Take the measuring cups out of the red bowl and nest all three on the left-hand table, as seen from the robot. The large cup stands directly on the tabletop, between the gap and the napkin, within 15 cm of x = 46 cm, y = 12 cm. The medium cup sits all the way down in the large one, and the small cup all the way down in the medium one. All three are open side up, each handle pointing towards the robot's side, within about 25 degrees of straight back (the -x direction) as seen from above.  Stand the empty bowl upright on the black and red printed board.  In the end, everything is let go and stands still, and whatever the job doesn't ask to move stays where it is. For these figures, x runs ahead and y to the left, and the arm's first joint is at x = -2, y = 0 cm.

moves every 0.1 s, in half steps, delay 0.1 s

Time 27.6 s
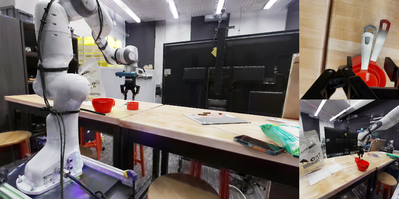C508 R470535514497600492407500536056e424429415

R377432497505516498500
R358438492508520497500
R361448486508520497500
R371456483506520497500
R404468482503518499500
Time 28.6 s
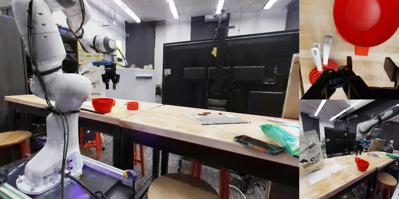C508 R441520514501600501412500547056e414429398

R488504494496506503500
R488504496496506503500
R491502495
R495502497
hold
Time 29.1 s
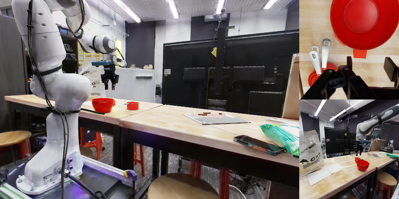C508 R439521514500600500413500549056e414429398

hold
R504500500
hold
hold
hold
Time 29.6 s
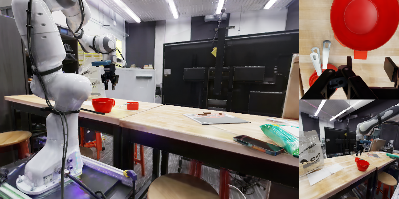C508 R439521513500600499414500550056e414429399

hold
R503512506
R508526511
R515556519500502500500
R520584526500504500500
R521600529
R518606525503504499500
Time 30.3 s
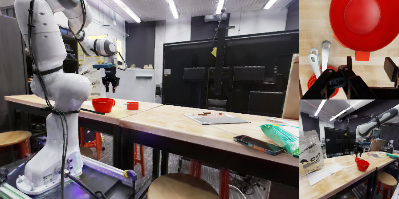C508 R440527514499600499414500551056e414429401

R514590521
R509572514
R505548512
R504532509
R504520509
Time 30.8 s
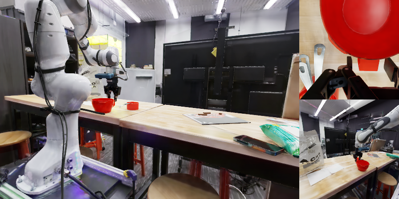C508 R442540516498600499415499552056e417428409

R505514507
R505510507
R505510507
R505510507
R505510507
R504510505
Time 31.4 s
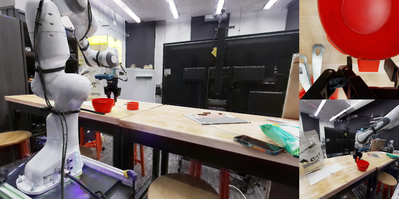C508 R442542517499600500415499553056e418428409

R504506502
R504504502
hold
hold
hold
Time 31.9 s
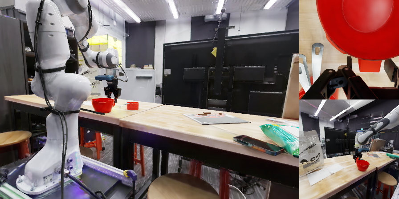C508 R443543517500600500415500552056e418429410

hold
R498498499498500499460
R498498499500500500460
R498498499500500500460
R498498499499500502460
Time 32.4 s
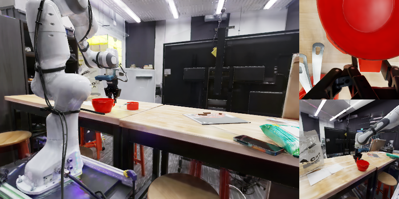C508 R443543517500600500415500552031e418429410

R498488499499500502469
R498478499499500502469
R507452499499498502469
R514426494499496502490
R544404485499488502490
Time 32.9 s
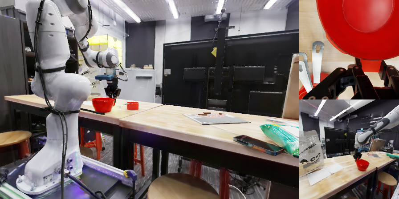C508 R443540518500600500415500552031e418428409

R574390475499478502490
R614394462499468502490
R638404455499460502490
R655428449499454502490
R659446450497450501490
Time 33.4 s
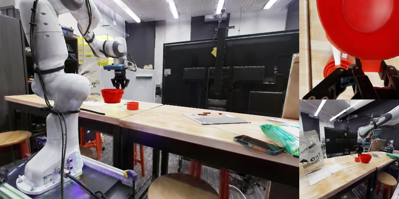C508 R459525514501600501408500540031e418428404

R662470449497448501490
R663488454496446503490
R667506456496446503490
R671514460495446504490
R675518462496446503490
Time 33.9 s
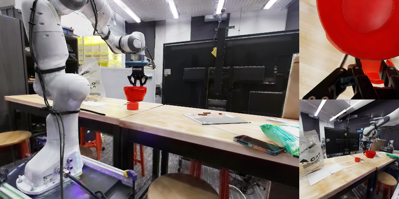C508 R493521503501600501400501507031e424429407

R678518466496446503490
R678518469497444501490
R678518470499444502490
R678518473498446504490
R679518476500446504490
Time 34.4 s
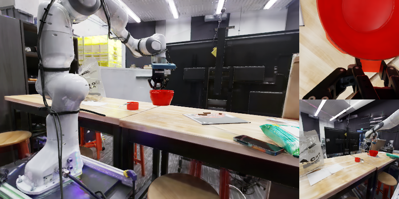C508 R525525494502600499403502475031e436432418

R679520476502446505490
R678520473502446505490
R678520473501446507490
R680518474501446507490
R668516479502450505490
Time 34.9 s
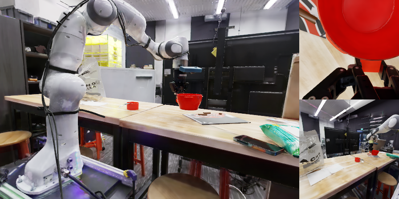C508 R557530485502600499416501446031e452440429

R657514484502452505490
R622510496502462505490
R590506504503470504490
R553500514504480505490
R528496519504486505490
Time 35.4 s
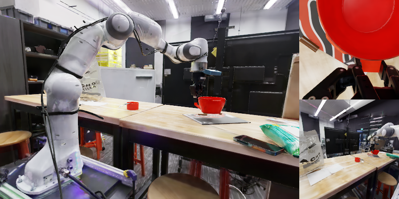C508 R577533480502600497427499431031e466451435

R512492520506492505490
R505490516506494505490
R503490513507494504490
R502492510507494504490
R501494507505496503490
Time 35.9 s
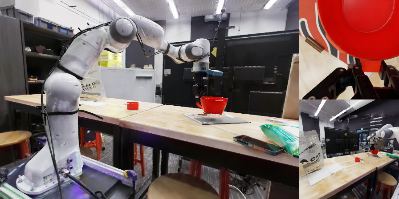C508 R580532481501600498430499429031e469454436

R500498504
hold
hold
hold
hold
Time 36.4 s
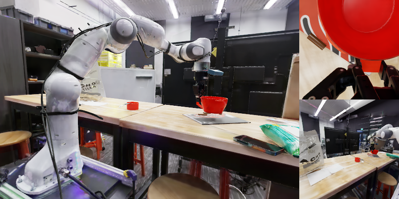C508 R580532482500600500431500428031e470455436

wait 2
R500506500
R500514500
R500530500
R500544500
R500550500
R500552500
